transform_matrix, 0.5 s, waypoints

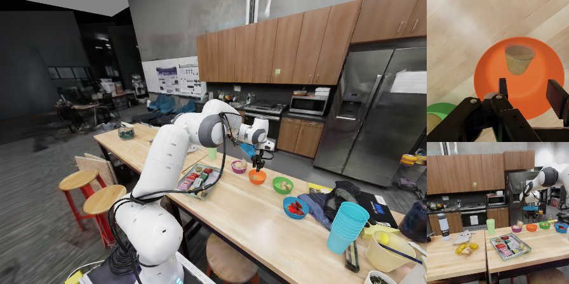R 677 -135 103, -3 1 -100, 70 72 -1, 46. Camera -127 -335 701, 75 49 -44, 52 -85 -5
matrix: -0.715 0.699 -0.026 0.677 0.699 0.716 0.010 -0.135 0.025 -0.010 -1.000 0.103; gripper: 0.046

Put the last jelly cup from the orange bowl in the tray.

matrix: -0.670 0.742 -0.008 0.673 0.742 0.670 0.002 -0.132 0.006 -0.005 -1.000 0.014; gripper: 0.045
